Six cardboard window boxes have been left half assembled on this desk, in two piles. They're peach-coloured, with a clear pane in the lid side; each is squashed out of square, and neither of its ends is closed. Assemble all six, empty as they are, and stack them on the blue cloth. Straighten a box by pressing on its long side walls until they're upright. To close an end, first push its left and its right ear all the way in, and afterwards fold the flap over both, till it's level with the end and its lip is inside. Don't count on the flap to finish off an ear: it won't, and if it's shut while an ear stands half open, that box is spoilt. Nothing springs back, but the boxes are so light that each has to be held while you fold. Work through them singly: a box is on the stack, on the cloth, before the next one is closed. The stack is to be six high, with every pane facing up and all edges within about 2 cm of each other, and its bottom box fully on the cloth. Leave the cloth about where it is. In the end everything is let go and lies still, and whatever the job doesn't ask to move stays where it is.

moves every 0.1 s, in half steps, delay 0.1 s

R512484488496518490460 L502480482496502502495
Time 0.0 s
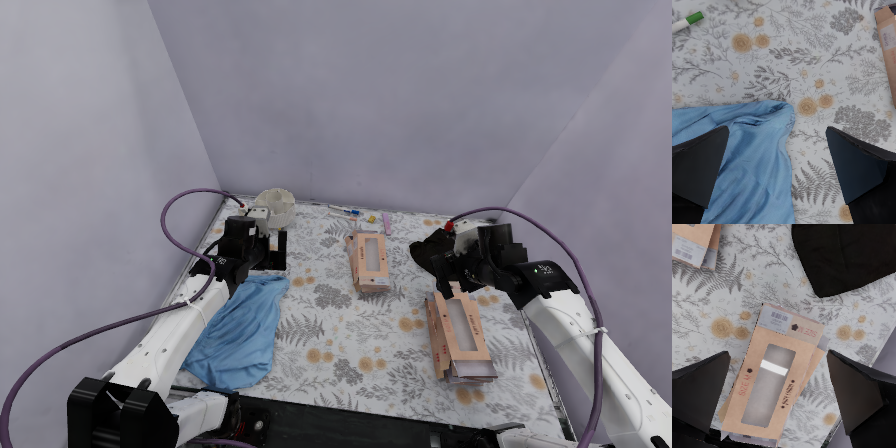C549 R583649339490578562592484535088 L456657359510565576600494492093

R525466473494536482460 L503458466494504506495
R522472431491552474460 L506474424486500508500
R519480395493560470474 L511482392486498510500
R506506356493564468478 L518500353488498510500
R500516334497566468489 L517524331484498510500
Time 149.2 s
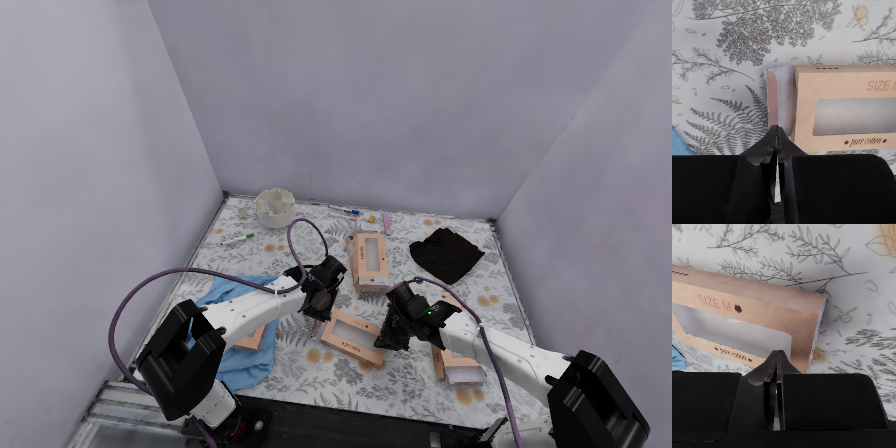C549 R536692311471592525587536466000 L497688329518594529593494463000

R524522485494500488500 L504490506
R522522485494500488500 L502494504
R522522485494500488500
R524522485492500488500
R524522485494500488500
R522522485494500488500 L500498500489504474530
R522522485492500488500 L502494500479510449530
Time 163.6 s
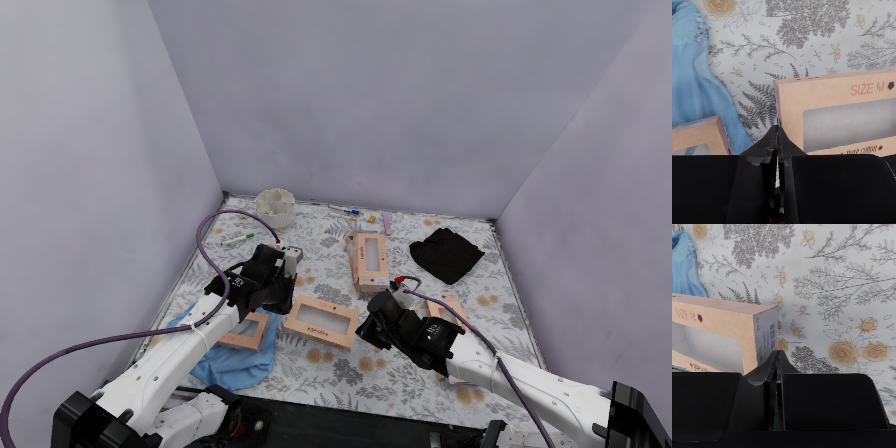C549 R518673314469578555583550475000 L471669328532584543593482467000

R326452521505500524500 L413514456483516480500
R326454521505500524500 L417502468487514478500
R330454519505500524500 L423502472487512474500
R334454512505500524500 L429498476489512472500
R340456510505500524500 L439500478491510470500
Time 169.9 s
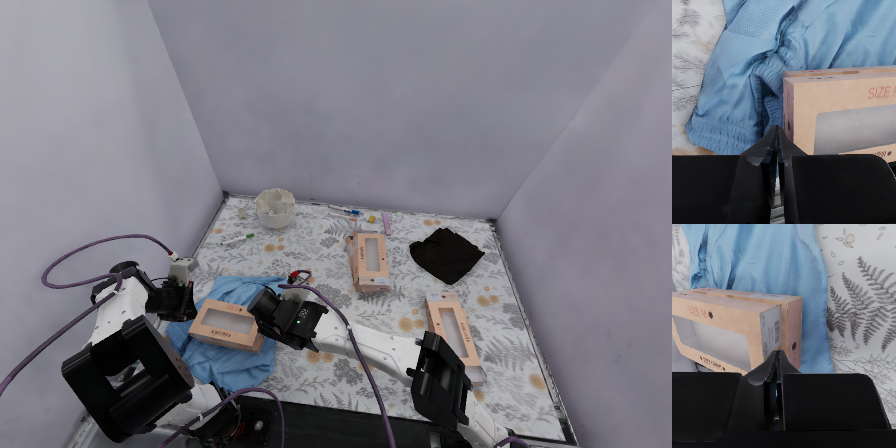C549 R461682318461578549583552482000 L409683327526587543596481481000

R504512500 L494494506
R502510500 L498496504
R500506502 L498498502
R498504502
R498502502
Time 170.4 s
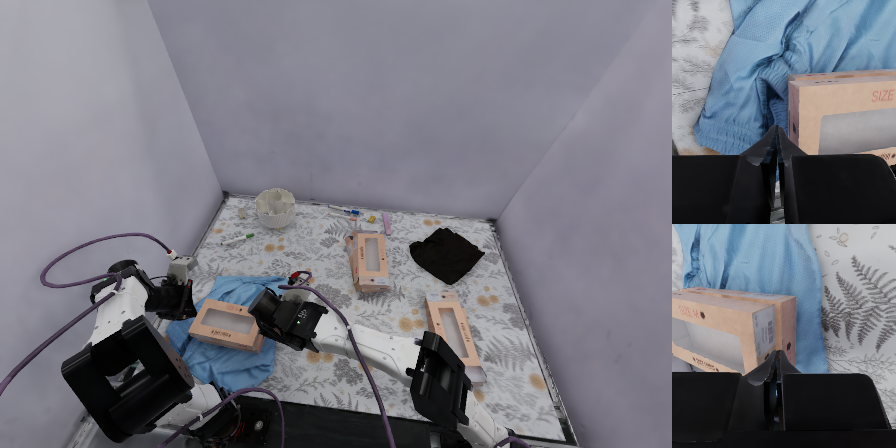C549 R461683318462579549584551483000 L408683328525586544596482481000

R498502502
R498502502
hold
hold
hold
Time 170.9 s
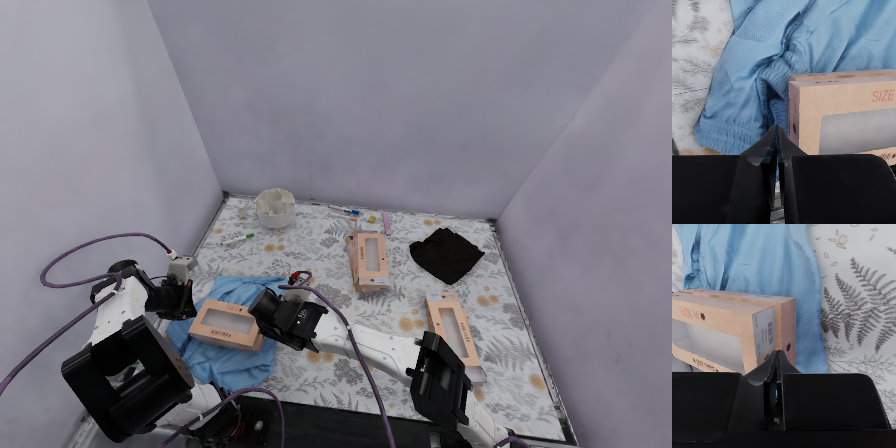C549 R461683318463578549584551482000 L408682328525586544596482481000

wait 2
R520492491496500494500 L502478498500500496500
R542482485494498486500 L500458496500502490500
R544434487496498488500 L490424500502500492500
R538384493500498496500 L484404504502500492500
R536364505506500496528 L508414502502498492540
R538364513512502492528 L532432497502498490540
R580406500507500478524 L563478480498496488540
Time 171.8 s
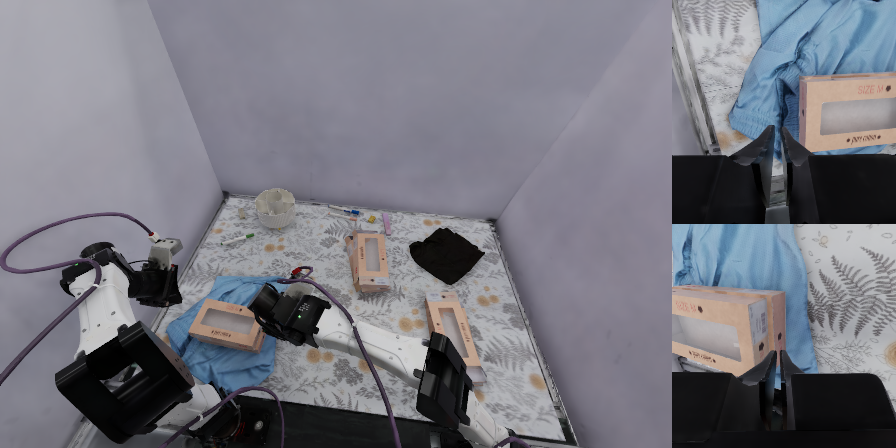C549 R466673317468581549587545483027 L403665330520585549597488480038

R618450483503498464500 L581500472498494490540
R657478468497496452500 L597512465498492494540
R673478465497496450500 L603522459496486496532
R687472463499494446500 L605524459498480500511
R699472461500494444500 L609524461500474502505
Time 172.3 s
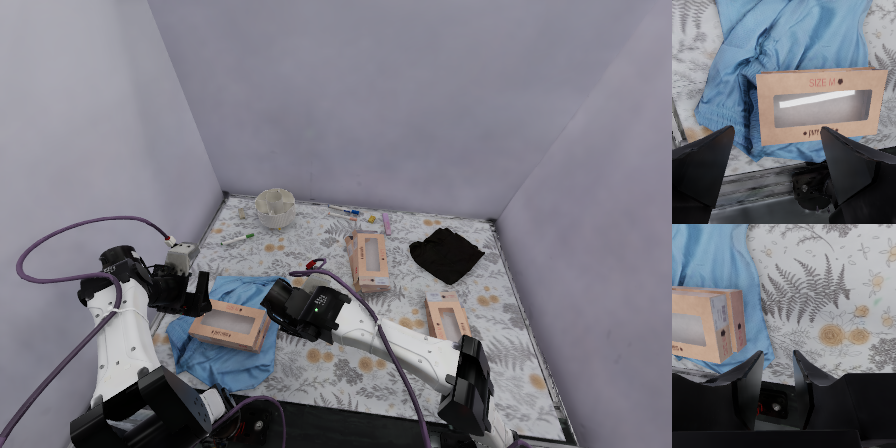C549 R489669313487587548596522485028 L421663324519584550598489481087

R717480456498492438500 L615522463504470504500
R729486454498492434500 L617520467508466506500
R735490454496492432500 L625518473512468504500
R735492454496492432500 L629516479516470500500
R723498454496492436500 L632520482512476498500
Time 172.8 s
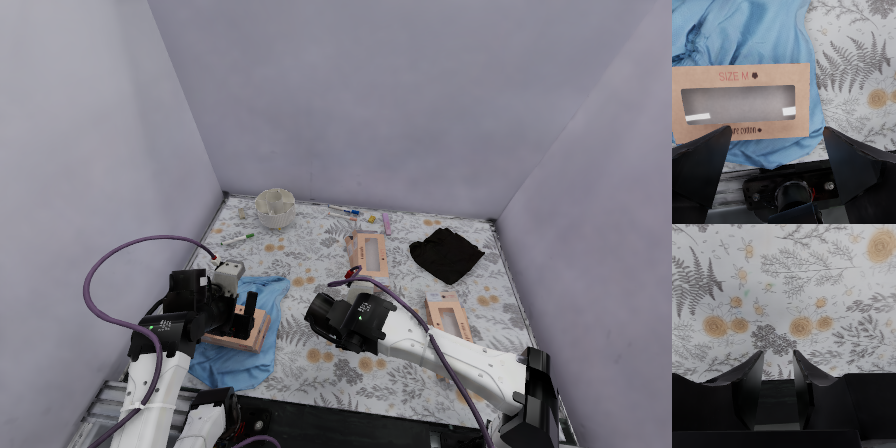C549 R527669305517587546598486490028 L450663314516579559597497477088

R713500454496492440500 L632524486510478498500
R693506457497492446500 L622514493510476496500
R675506461499494452500 L616498499514476496500
R639512474501496462500 L598498505514476496500
R614518483503496472500 L592494508516480494500
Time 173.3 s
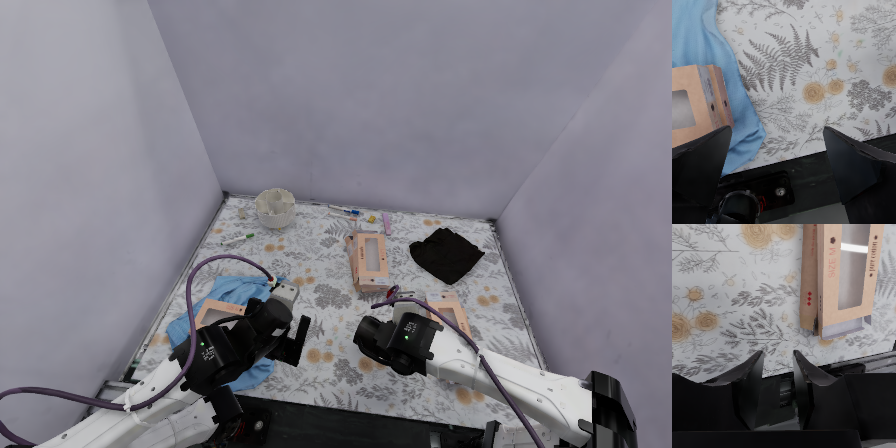C549 R561672297540579546590458494028 L478666306521578559595499468088

R584532482499498480500 L556514508512482498500
R563546478496500488500 L526536505508486504500
R536532485498502492500 L504530510506486506500
R520516491 L494526512506488506500
R508500498 L494520512504490506500
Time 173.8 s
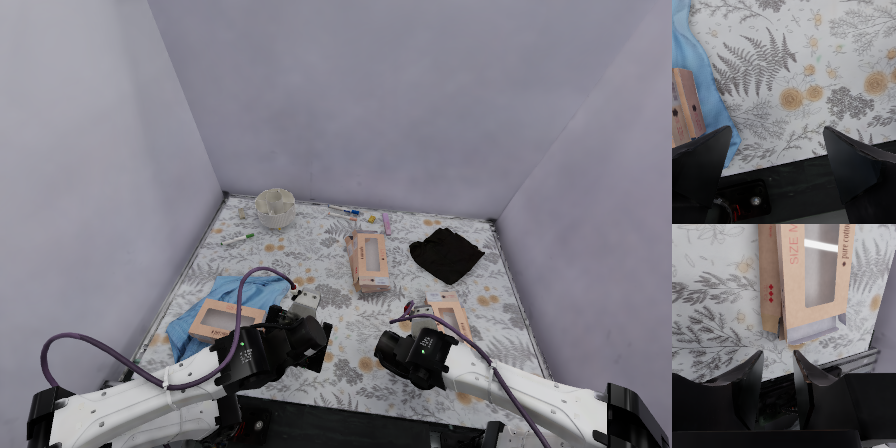C549 R572679294546577545587450496028 L485668305519577561596500470088

R510498498 L496518512504490504500
R512498496 L494518510504492506500
R514498496 L494518510504492506500
R514498496 L494516508504494506500
R512496496 L498510506
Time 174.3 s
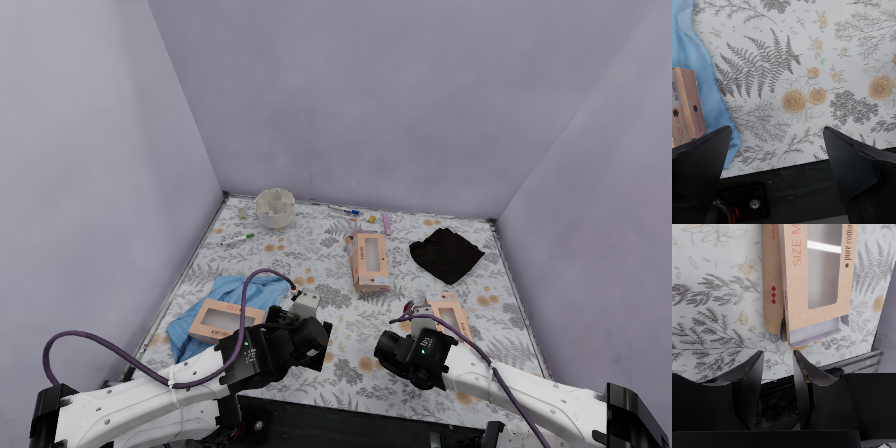C549 R572679294546577545587450496028 L484670306516577562596502473088

R510496496 L500502504
R508496496
R506496498
R504498498
hold
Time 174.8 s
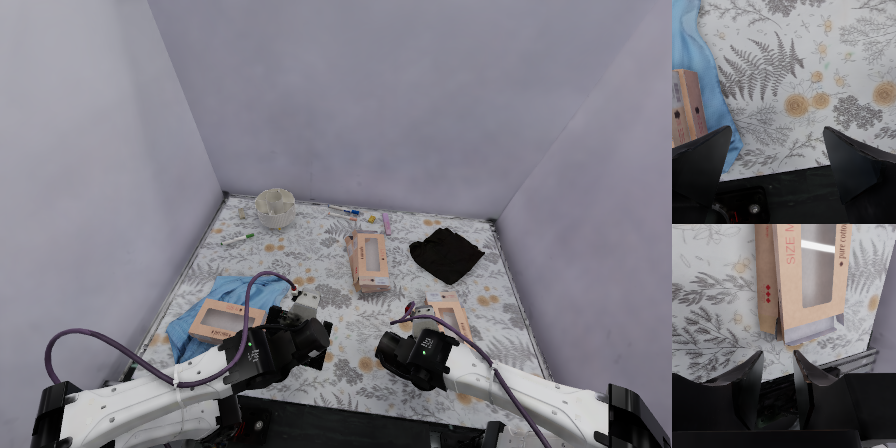C549 R573678294547576545586449495028 L484670307515576563597502474088

hold
hold
hold
R508512498
R516520496500498502500
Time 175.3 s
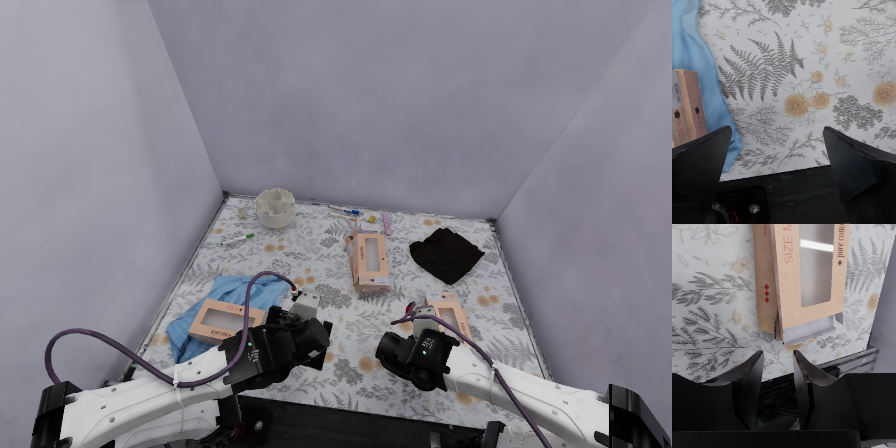C549 R574679293548576544585448495028 L484670307515576563597503474088

R520530497
R512532504502496506500
R506532510502496506500
R504534510502494504500
R502532510502494504500
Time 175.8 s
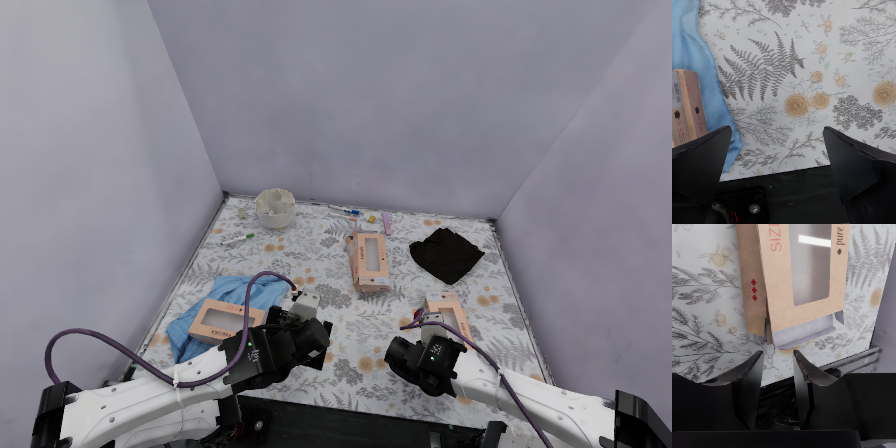C549 R579684292549576543585449493028 L484670307515576563597503474088

R502530510502494504500
R500522512502494504500
R498518512
R494510510500494502500
R492506510500494502500
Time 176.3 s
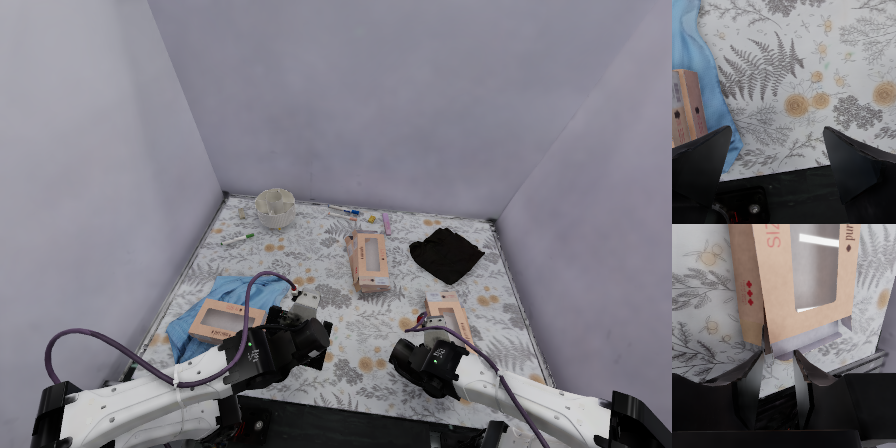C549 R582688291549576543586449493028 L484670307515576563597503474088

R490504510
R490504508
R490502508
R492502506
R492502506
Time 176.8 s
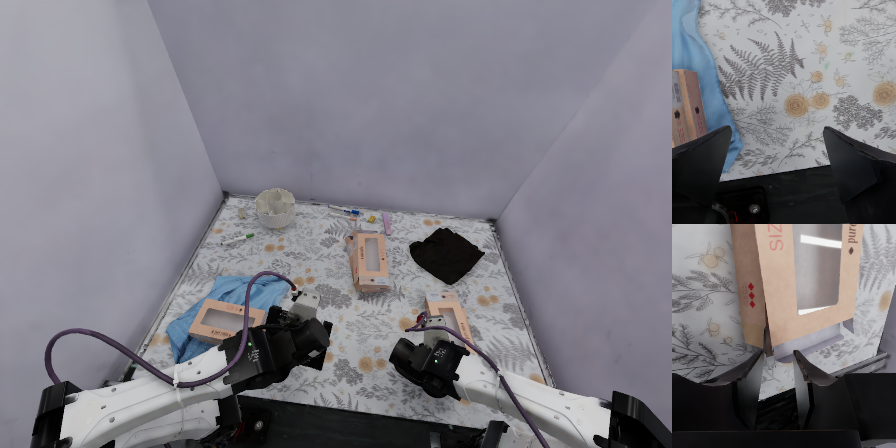C549 R581688292548576544586449493028 L484670307515576563597503474088

R494502504
R496502502
hold
hold
hold
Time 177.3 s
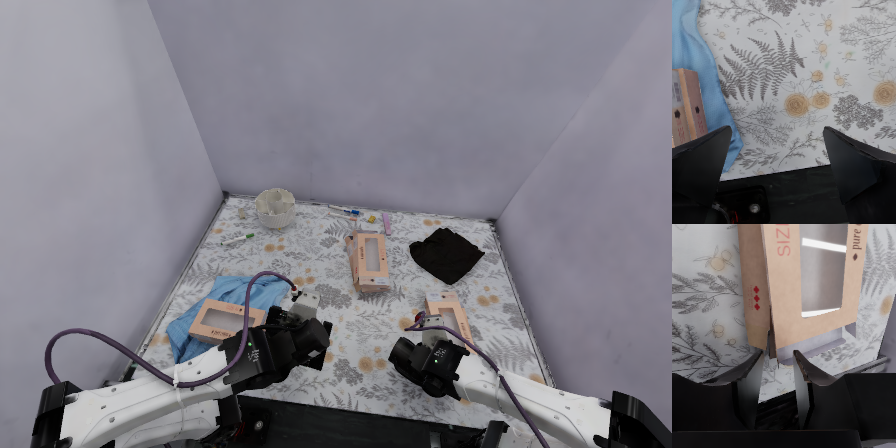C549 R581689293547576544586450495028 L484670307515576563597503474088

hold
hold
hold
hold
R494502496496496502472
R490506494490492504472
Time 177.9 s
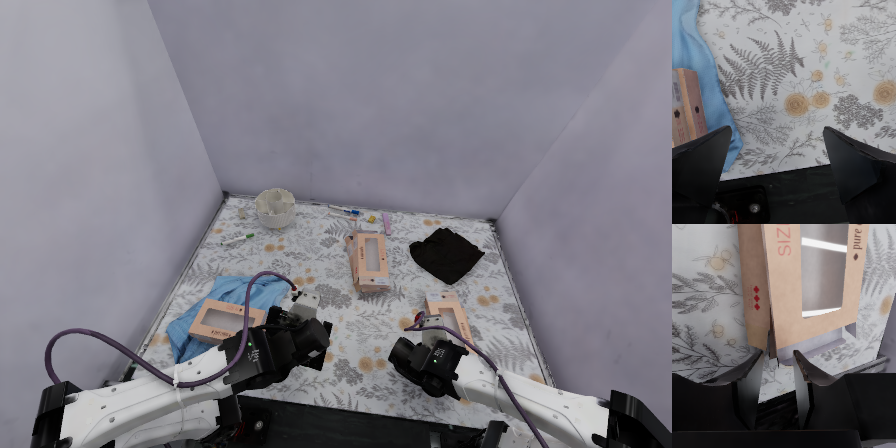C549 R581689293547576544586450495019 L484670307515576563597503474088

R486506486485490524482
R481506480479490547500
R483498478482492567500
R483490478484490574500
R488484482488488572499
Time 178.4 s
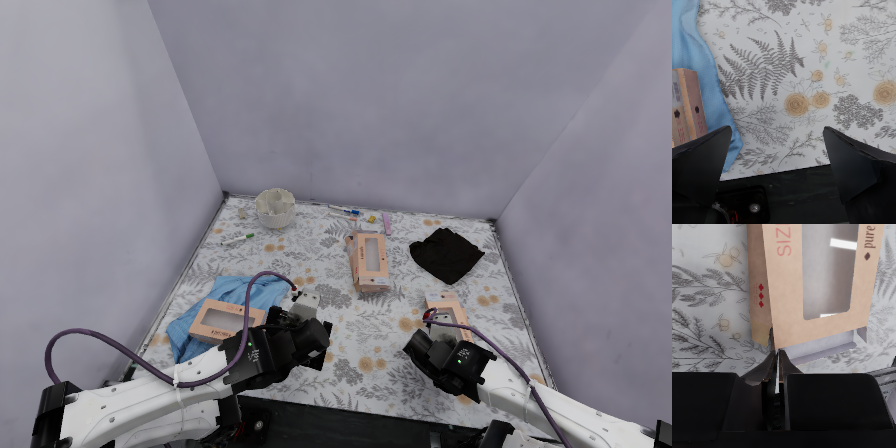C549 R582687292528586542595470497002 L484670307515576563597503474088

R490482486490488568499
R496474488492492556499
R498462488493494544499
R492452488495490530499
R486438490495490520499
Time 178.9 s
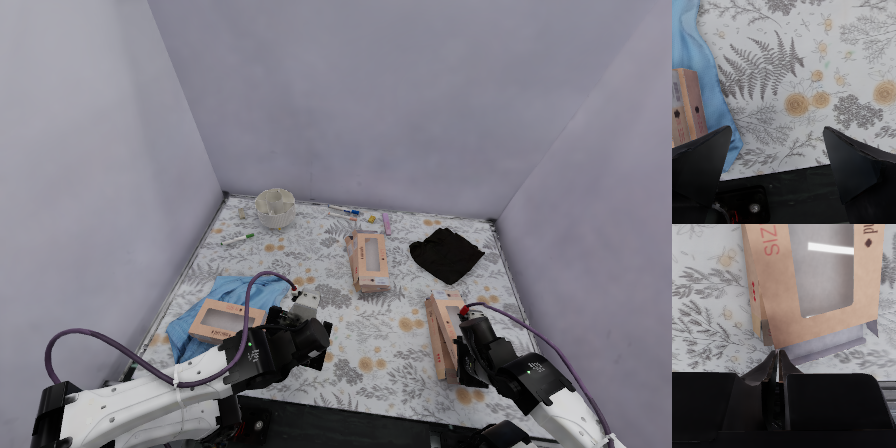C549 R586682291506591540600498491002 L484670307515576563597503474088

R476428499500484510499
R472426505502480504499
R456448497502466506499
R442470488500454510499
R428486490504438512499
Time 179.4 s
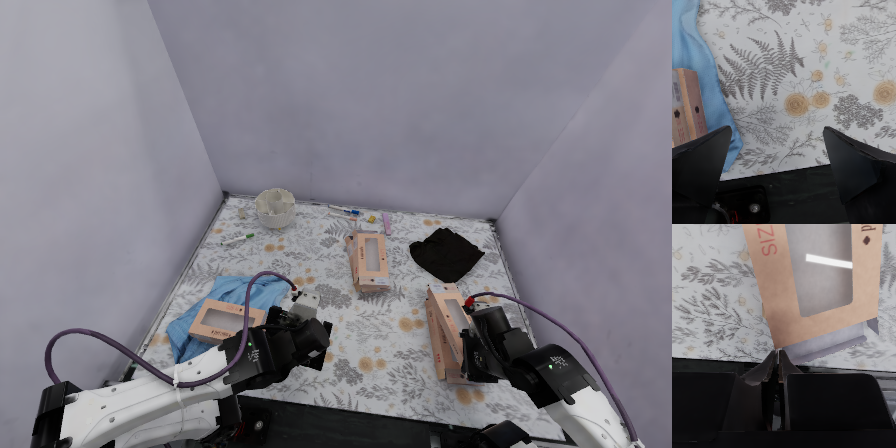C549 R583672291500592540600498503002 L484670307515576563597503474088

R414486496506428516499
R402500499506414516499
R394512501504404516499
R386524507504396516499
R382532513504392516499
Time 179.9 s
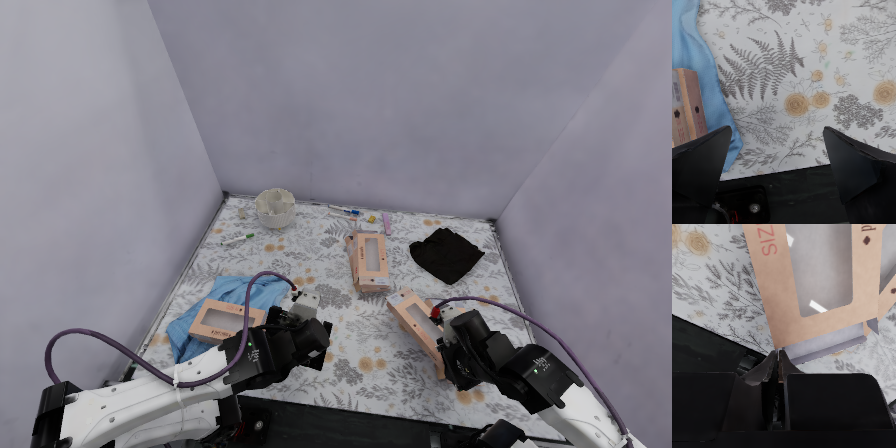C549 R568675289480593531584500554002 L484670307515576563597503474088

R375524529508398518499
R367512544513402522499
R375510547511414524499
R381504547511424526499
R391494549511440526499
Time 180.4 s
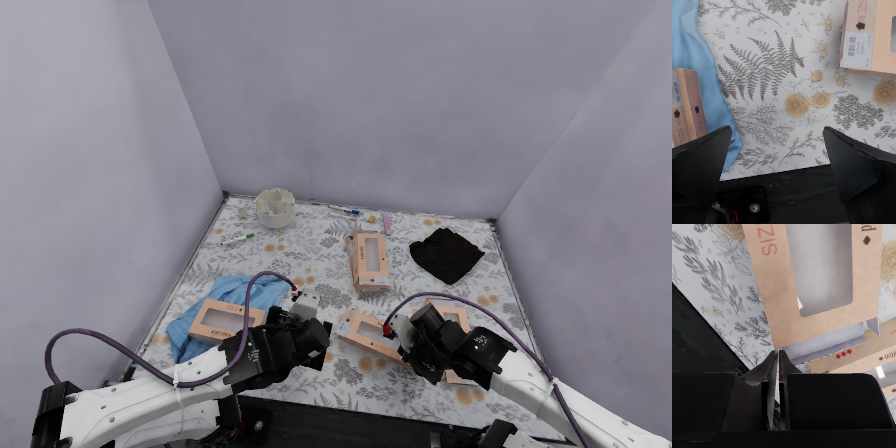C549 R554683294469594516552502586002 L484670307515576563597503474088

R401492543511450524499
R433506530510468518499
R462522515510482512499
R476530507512494508499
R486540500512500506499
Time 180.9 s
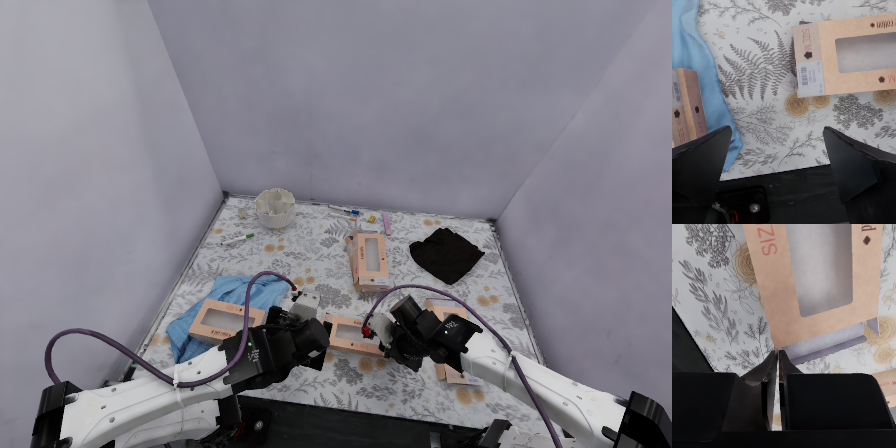C549 R547688299466593514537499593002 L484670307515576563597503474088

R480528501522500505499
R478518501530500505499
R478512493532496505499
R480508491530496507499
R484504496522498507525
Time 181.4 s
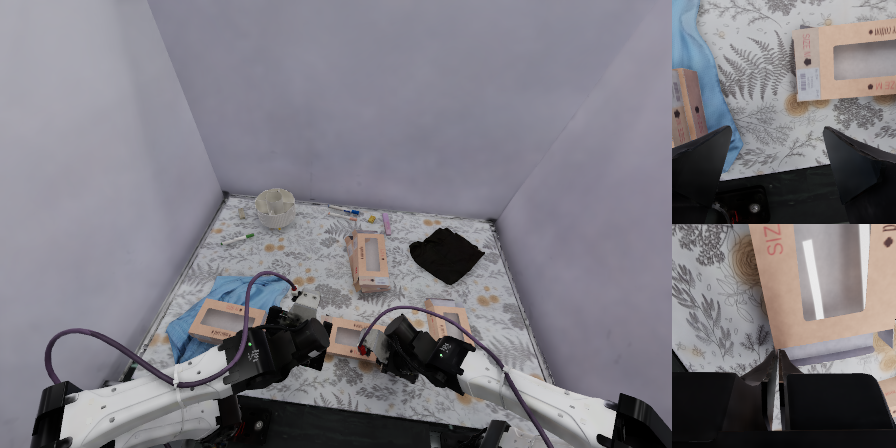C549 R547695296468591527531483593003 L484670307515576563597503474088

R484500502514502510525
R484494506506502510522
R480490507504502512500
R478490503502502514500
R478490503502500514500
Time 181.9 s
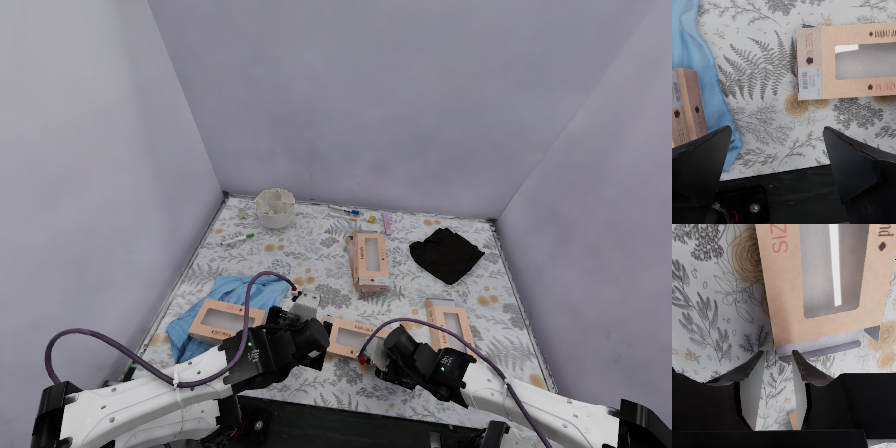C549 R547696296470590530532479593026 L484670307515576563597503474088

R480490501502500512500
R486492498500500510500
R490496496498498506500
R494500494
R498502494
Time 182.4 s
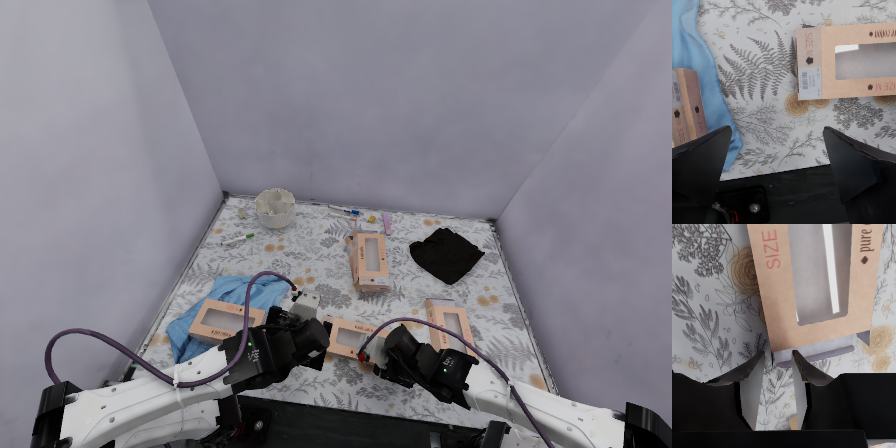C549 R545694297465588533534479592026 L484670307515576563597503474088

R500502496
R500502496
hold
hold
hold
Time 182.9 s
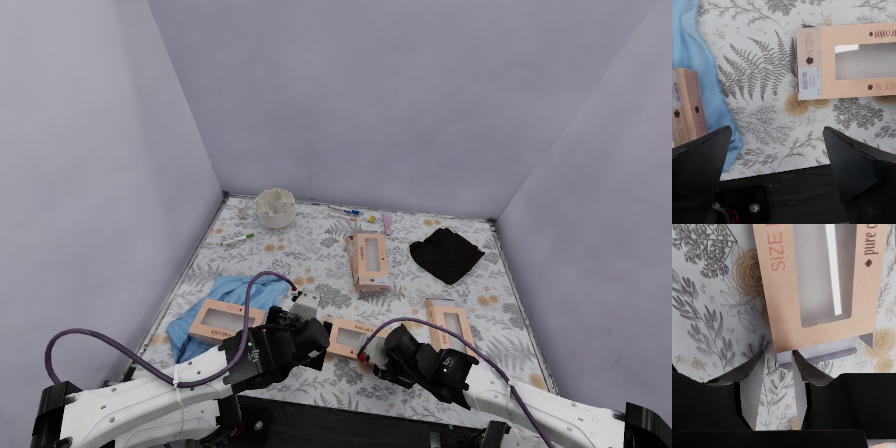C549 R544694297465588532533480592026 L484670307515576563597503474088

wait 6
R506486494500502496500
R508468488500502492500
R500442484500500496500
R486412490504498504500
R480420505500496508480
R482444510490492508480
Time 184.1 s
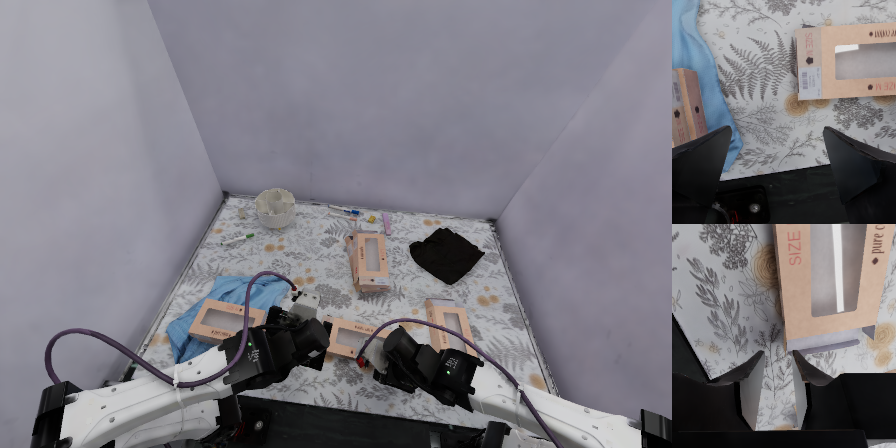C549 R543686294464589529530481594020 L484670307515576563597503474088

R483472524482492504487
R481488535478490503500
R473490553478488505500 L498500500500496498500
R466488563476486509500 L496500502500494498500
R460486577474486511500 L514482500500490496500
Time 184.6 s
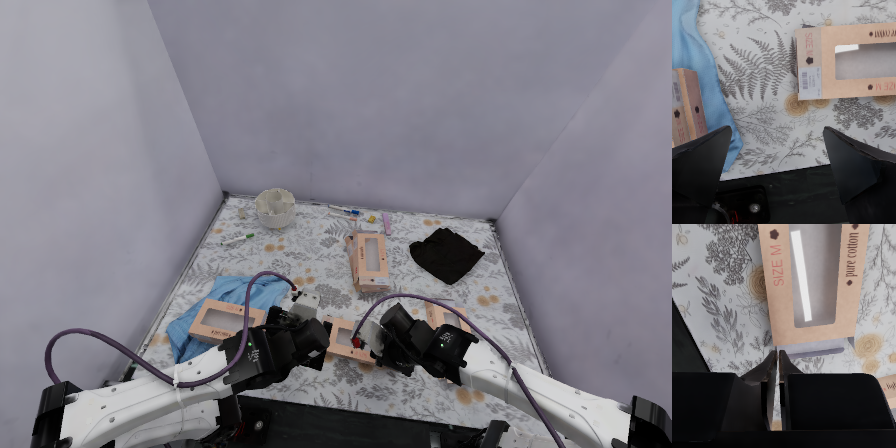C549 R540684301463591517529494595003 L484670307515576563597502474088

R456486585472486511500 L530464499502488492500
R454486587472484511500 L578466494504488488500
R456488587472486511500 L616470495508488482500
R460488581474486511500 L638504486506488488500
R466490573474488511500 L648524484506488488500
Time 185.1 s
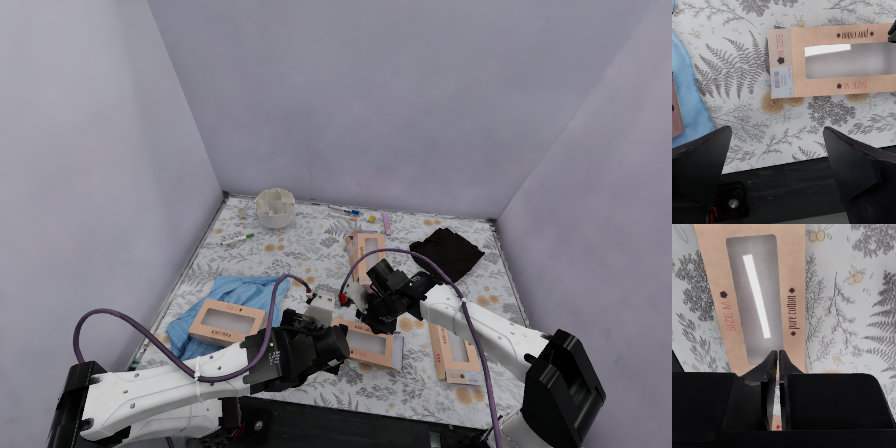C549 R530683320459591502526510596003 L498670303515578561596501474088

R472492563478490509500 L638538488508488488500
R475492555482490508500 L628536493508488484500
R487504534490494504500 L582544500508488490500
R495516520494496500500 L546554503508490496500
R504514506 L520532507508490496500
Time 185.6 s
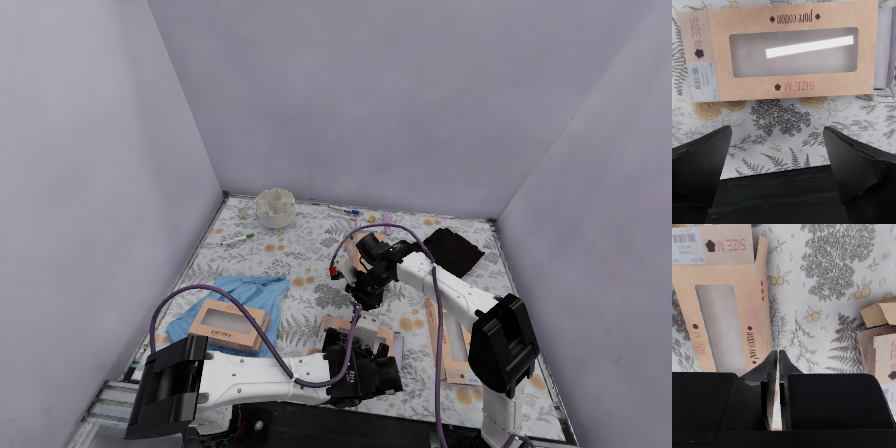C549 R525685331457590493524518595003 L517683298512579561597504475088

R502508506 L510514510508492496500
R502502506 L502502512508494496500
R502498506 L500498512508494496500
R502496506 L498498512508494498500
R502496506 L496498510508496500500
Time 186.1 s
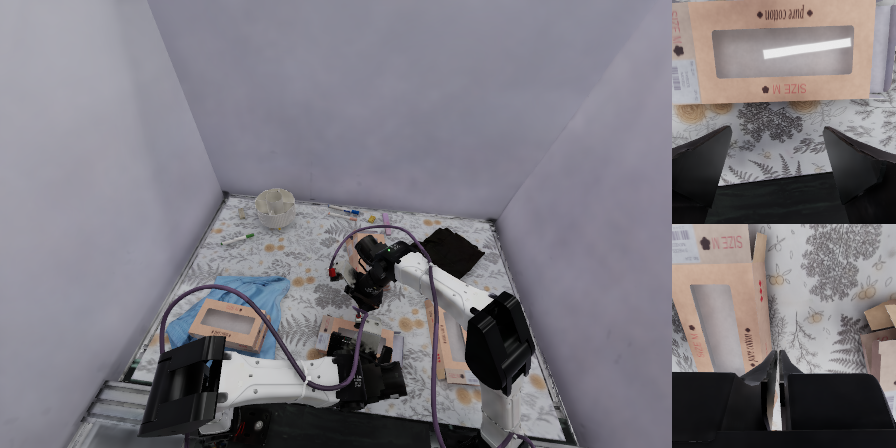C549 R525686331458590492523519595003 L518685298513577562597502477088

R502496506 L496498508506496500500
R502496506 L496500506
R502498504 L498502504
hold
hold
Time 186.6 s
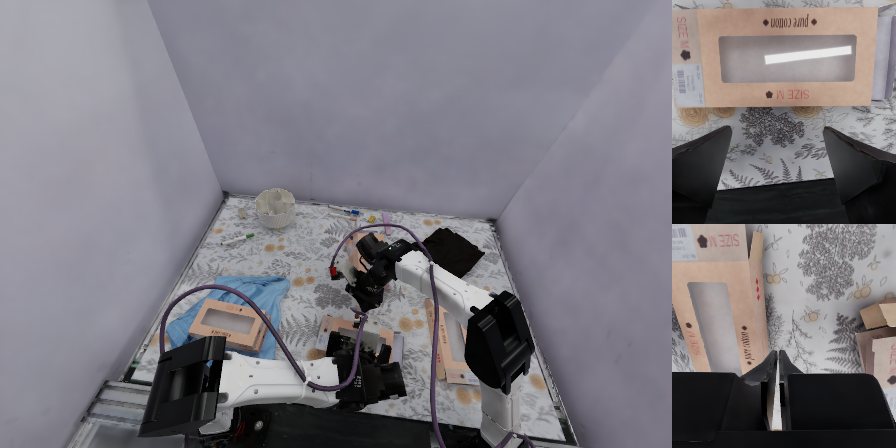C549 R526686332457590492523519596003 L518685299512576564598503479088

hold
hold
hold
R506532492500498500500 L526508493492502496500
R516562484498496500500 L552512487484502490500
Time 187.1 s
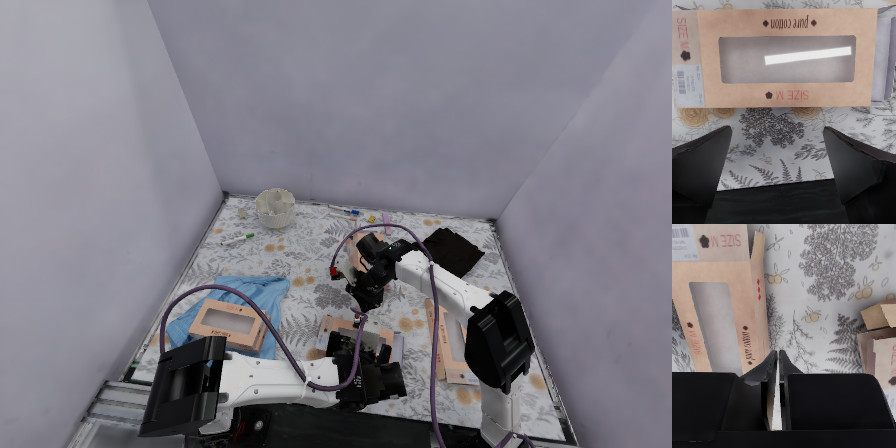C549 R526687332457590491522520596003 L518686299511576564598503479088

R515578480 L540536487484502494500
R512574484498498498500 L524548487486502496500
R498554492 L510542498490502496500
R492544492 L500542504492502500500
R492532494 L502530512496500500500
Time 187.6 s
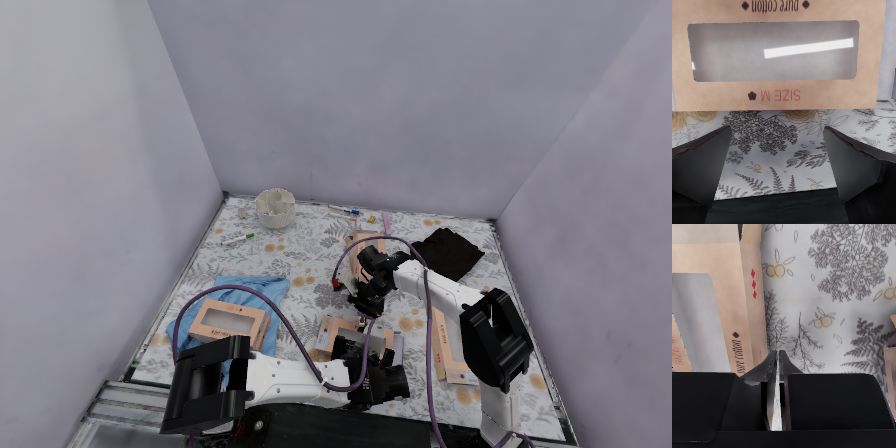C549 R528697329458590489521522595003 L520694298510579561598504478088

R492516502506500502500 L506518516500500498500
R490506504506500502500 L508508510
R492506500 L504504506
R496506498 L502500506
R496506496 L500502504
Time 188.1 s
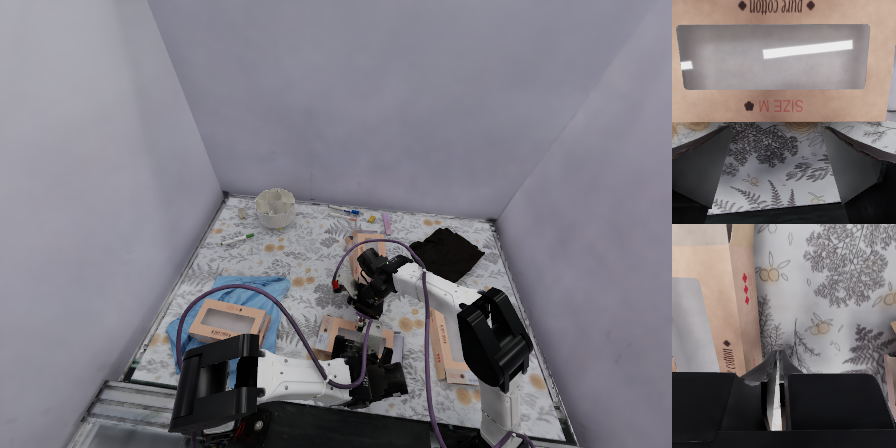C549 R527699330457590491521520596003 L521696300511578561598502479088

R498506494 L498502504
R496506494 L498502504
R498506494 L498502504
R500506492
R502502496
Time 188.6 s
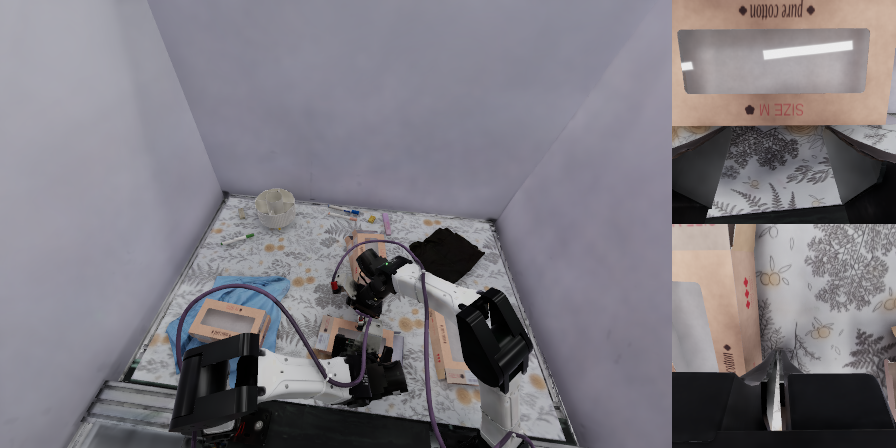C549 R527699329457590491520520596003 L521696301511578562598503479088

hold
hold
hold
hold
hold
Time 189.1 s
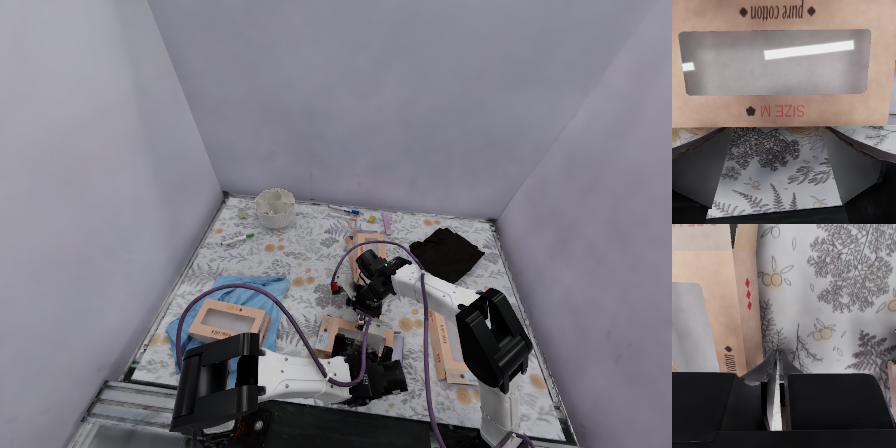C549 R527699329457590491521520596003 L521696301511578561598503478088

hold
hold
hold
hold
hold
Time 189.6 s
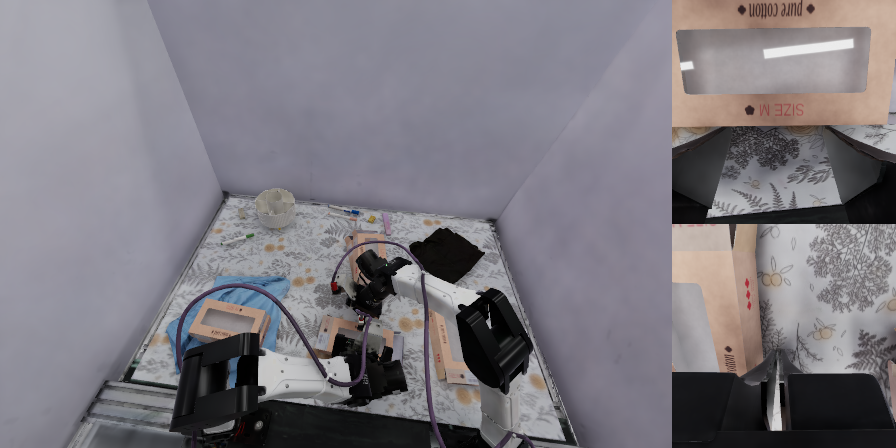C549 R527699329457590491521520596003 L521696300511579561598503478088

R502498488 L508496504500500496500
R501494478498500500500 L516492510498500494500
R501494464490500500500 L521486519504498492500
R501494454482500498500 L523480527508498490500
R501494450476502501500 L529472531512496488500
R498492442472500501500 L531466537516496488500
